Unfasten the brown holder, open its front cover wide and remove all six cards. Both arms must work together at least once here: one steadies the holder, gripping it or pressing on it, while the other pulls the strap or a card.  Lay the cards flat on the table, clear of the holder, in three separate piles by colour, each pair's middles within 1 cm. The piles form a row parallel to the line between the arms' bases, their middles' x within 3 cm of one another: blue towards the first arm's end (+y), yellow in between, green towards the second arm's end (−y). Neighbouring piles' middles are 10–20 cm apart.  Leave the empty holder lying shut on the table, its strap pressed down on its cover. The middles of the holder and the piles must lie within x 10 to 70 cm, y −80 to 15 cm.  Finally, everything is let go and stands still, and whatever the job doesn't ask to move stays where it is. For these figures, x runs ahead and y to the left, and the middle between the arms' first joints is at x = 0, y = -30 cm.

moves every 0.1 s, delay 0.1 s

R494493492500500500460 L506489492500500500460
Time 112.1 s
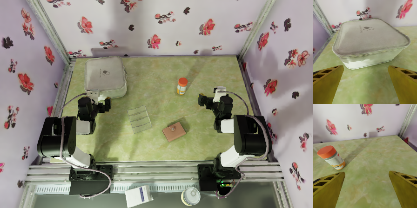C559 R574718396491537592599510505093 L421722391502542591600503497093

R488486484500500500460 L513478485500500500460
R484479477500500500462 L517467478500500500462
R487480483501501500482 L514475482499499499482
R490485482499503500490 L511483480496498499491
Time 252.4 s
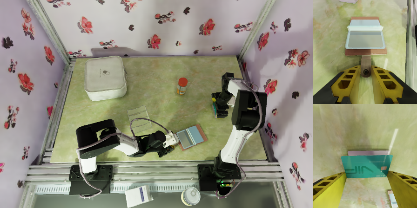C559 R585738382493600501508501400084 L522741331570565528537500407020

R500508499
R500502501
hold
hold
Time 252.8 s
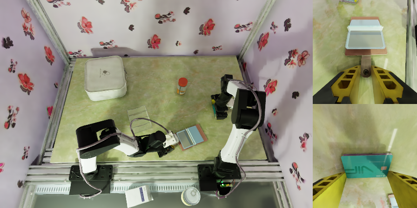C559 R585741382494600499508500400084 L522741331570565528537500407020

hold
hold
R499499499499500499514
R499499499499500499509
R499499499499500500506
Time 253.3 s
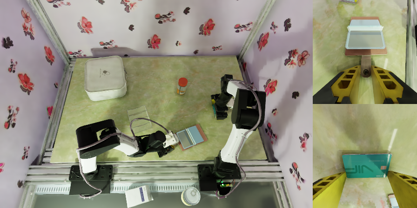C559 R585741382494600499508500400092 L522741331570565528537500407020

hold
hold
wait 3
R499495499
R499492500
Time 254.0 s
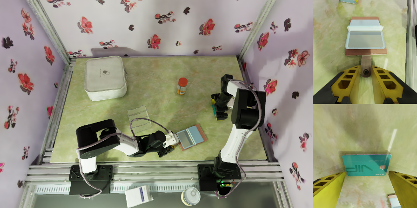C559 R585741381494600499508499400092 L522741331570565528537500407020

R498480496
R497469493
R487466484502498500500
R478464478504496501500
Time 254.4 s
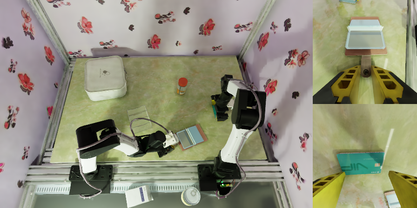C559 R584738378494600495508496400092 L522741331570565528537500407020

R477471479504495501500
R472484472501495502500
R469493470500494503500
R467496469500494504500
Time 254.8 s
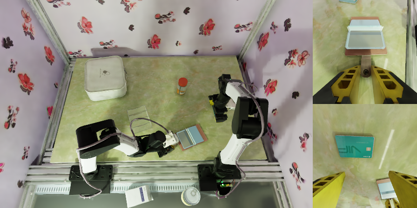C559 R577732371494600497516497401092 L522741331570565528537500407020

R465493472502494504500
R464492474503494505500
R464493475503494505500
R463494474503494506500
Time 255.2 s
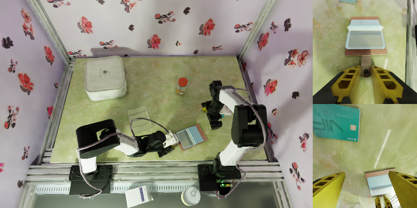C559 R567732361495600494525496403092 L522741331570565528537500407020

R462495474503495506500
R463495475503495506500
R463495477503496507500
R466496479502497507500
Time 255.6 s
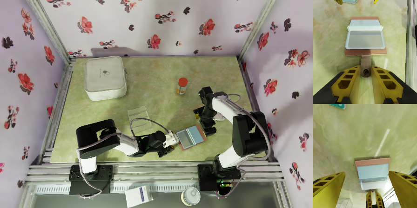C559 R559732353494600493533496406092 L522741331570565528537500407020

R468497481502497507500
R472497484502498507500
R477500487503499506500
R482502491503501506500
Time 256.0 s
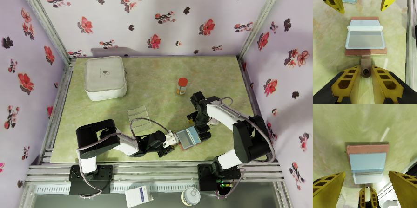C559 R551732345493599491539495408092 L522741331570565528537500407020

R485504494503501506500
R486503497503501506500
R487501499504501506500
R487501499504501506500
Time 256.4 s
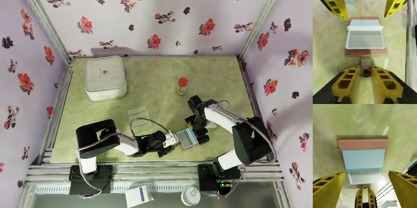C559 R549734342493599491540494408092 L522741331570565528537500407020

R489503499504501506500
R489504499504501506500
R489503500504501506500
R489500502504501506500
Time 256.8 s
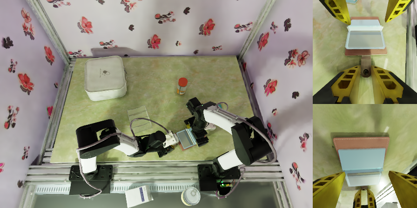C559 R548736341493599491540494408092 L522741331570565528537500407020

R490498503504501506500
R491498503503501506500
R491497502503501506500
R491497501503501506500
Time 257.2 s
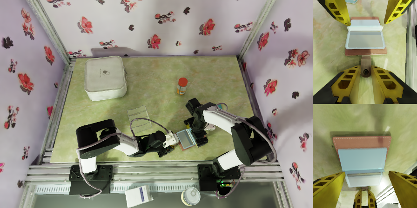C559 R548737341492599492539496408092 L522741331570565528537500407020

R492497501502501505500
R494498501502500504500
R496499501
hold
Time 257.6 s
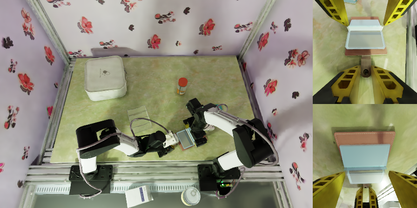C559 R546736342488599494539499408092 L522741331570565528537500407020

hold
hold
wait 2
R500503500498499503495
R500506501497498507495
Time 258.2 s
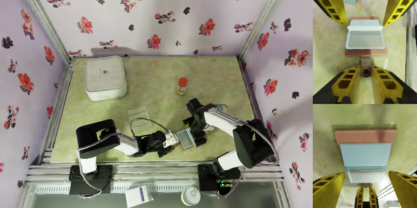C559 R545736342487599494539500408090 L522741331570565528537500407020

R499507501496498508493
R500508501496498507493
R500509500496498505494
R502509499497498502500
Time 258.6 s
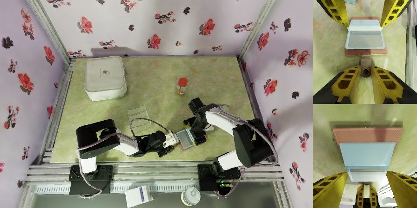C559 R545737342479598492539501408081 L522741331570565528537500407020

R504509500
R505508501499499497500
R506509501500499495500
R507509501502499491500
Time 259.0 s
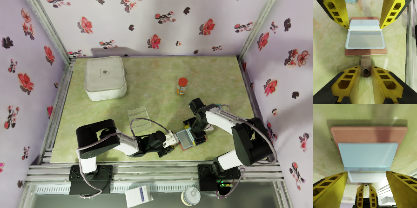C559 R545737342479597492540502408080 L522741331570565528537500407020

R509510501503500487500
R510509502504500484500
R511508504505502482500
R500500500500500500500
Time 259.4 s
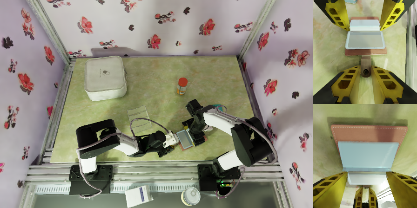C559 R544738342486599495542501409080 L522741331570565528537500407020

R500500500500500500500
hold
hold
hold
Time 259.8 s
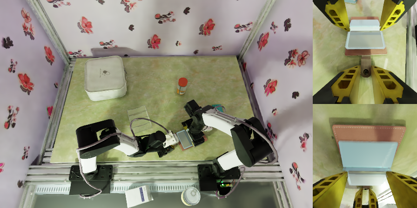C559 R544738342487599496542501409080 L522741331570565528537500407020

R503500501499501500500
R505500501497502499500
R506501502497502499500
R508502503
R508503502
R507504501499499497500
R507506501500499494500
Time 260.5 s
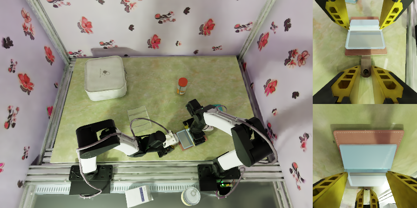C559 R545738342487599496540502408080 L522741331570565528537500407020

R507507501501499492500
R507508501502500489500
R507509501503500485500
R508508501503501487500
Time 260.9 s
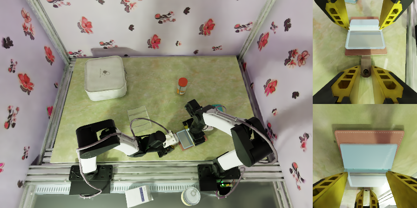C559 R545738342489599497541502409080 L522741331570565528537500407020

R509507502502501490500
R509507502500501492500
R508507501500501493500
R508506501500501494500
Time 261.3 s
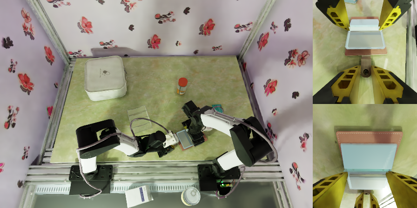C559 R546739343494600499541502409080 L522741331570565528537500407020

R507505501500501494500
R507505501499500495500
R505504500499500496500
R502500501
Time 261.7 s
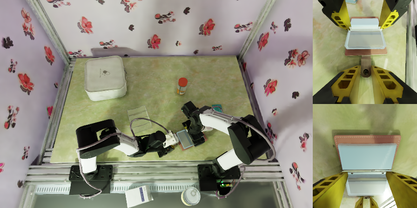C559 R547741343499600499540499408080 L522741331570565528537500407020

R501498501
hold
hold
hold
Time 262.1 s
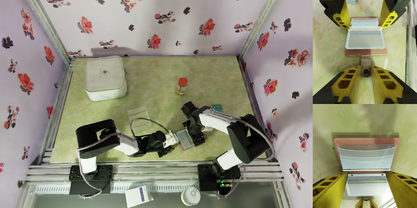C559 R548741343500600499540499408080 L522741331570565528537500407020

hold
hold
hold
hold
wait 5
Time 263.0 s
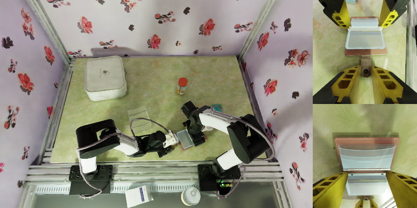C559 R547740343500600499540499408080 L522741331570565528537500407020

R499500499500500500510
R498501499500500500510
R497501499500500500506
R496502498
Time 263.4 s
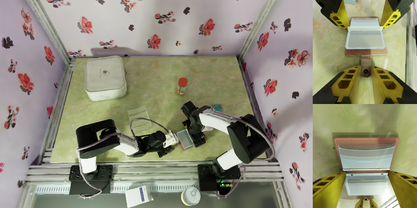C559 R548740343500600499540499408090 L522741331570565528537500407020

R495502498
R494502498
R496502498
R497502499
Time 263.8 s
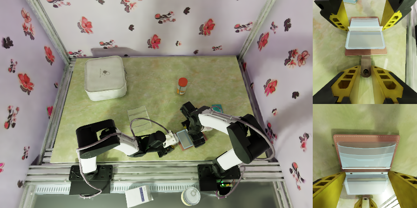C559 R547740342500600499541499409090 L522741331570565528537500407020

R497502499
R497502499
R497502500
R498502500
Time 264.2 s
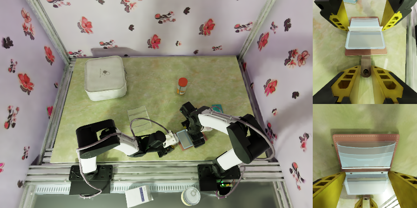C559 R547740342501600499540499408090 L522741331570565528537500407020

R498501500
R498501500
R498501500
R498501500
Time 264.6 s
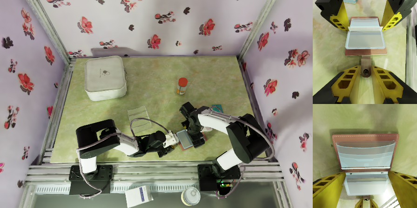C559 R547741342501600499539498408090 L522741331570565528537500407020

R498501500
hold
R498501500502499500500
R497501500504499498500
R497501500504499497500
R496501499503500498500
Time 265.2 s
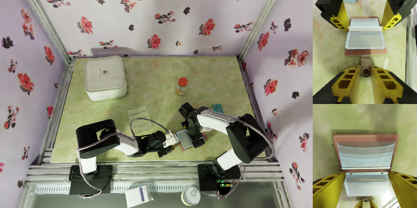C559 R547741342505600501540499408090 L522741331570565528537500407020

R496501499
R496501499
R496501499
R496501499
